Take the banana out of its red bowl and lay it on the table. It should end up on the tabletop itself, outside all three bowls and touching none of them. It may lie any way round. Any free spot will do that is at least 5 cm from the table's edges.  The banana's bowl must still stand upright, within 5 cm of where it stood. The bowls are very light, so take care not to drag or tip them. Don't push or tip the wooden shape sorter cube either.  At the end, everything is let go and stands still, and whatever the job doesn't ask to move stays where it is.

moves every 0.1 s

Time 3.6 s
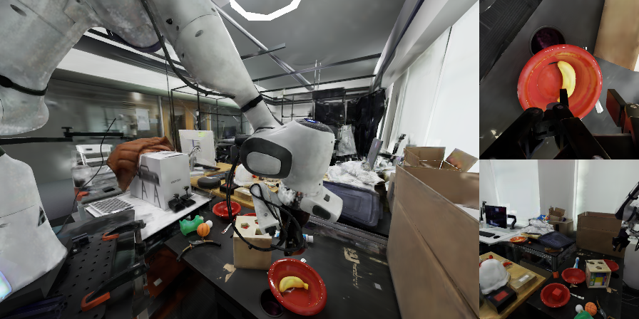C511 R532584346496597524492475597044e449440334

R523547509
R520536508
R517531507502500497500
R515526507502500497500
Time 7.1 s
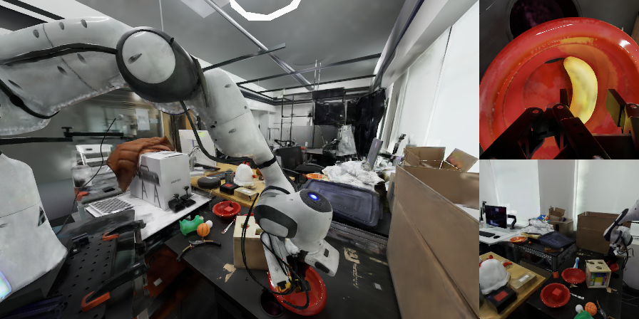C511 R541623356497596527489473596044e463475336

R505524506
R504516504
R504508502499500500493
R503504501499500500493
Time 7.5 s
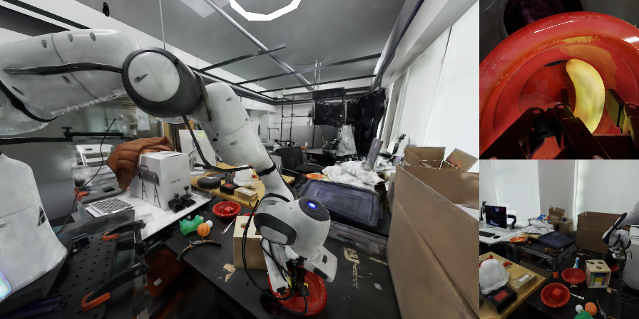C511 R542629357497596527489473596040e464481337

R502502501499500500495
R501502500
hold
R500502499
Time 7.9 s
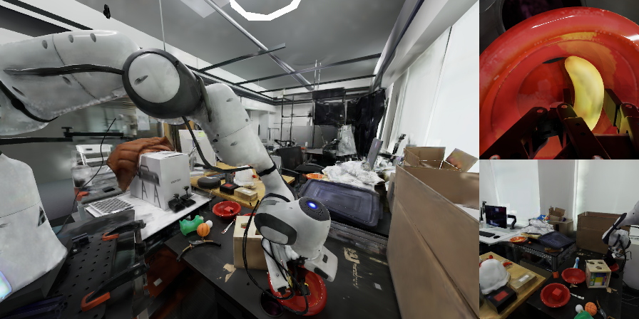C511 R542629357498596527489473596038e464482337

R499502499
R499502499
R499502499
R499502499
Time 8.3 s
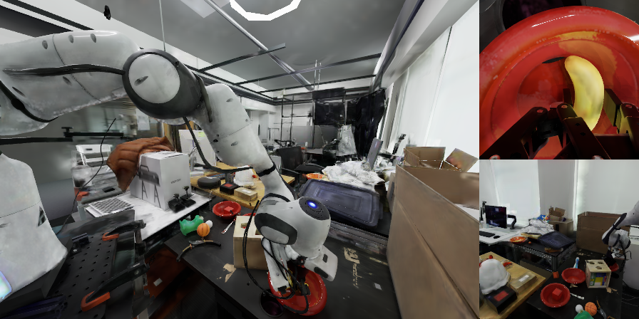C511 R542629358497596526489473596038e464482337

R499502499499501501463
R499501499499500500463
R499502499500500500465
R499501499500500500473
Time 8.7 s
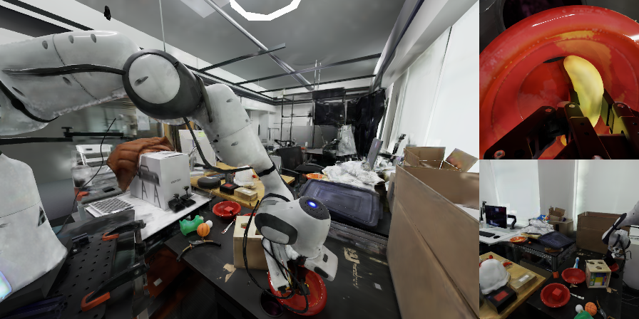C511 R543629357497597526489474596026e464482337

R499501499500500500475
R498501499500500500475
R499496498500500500475
R499491497
R501480494
R502470492
R506458489498500499490
R508448488496500497490
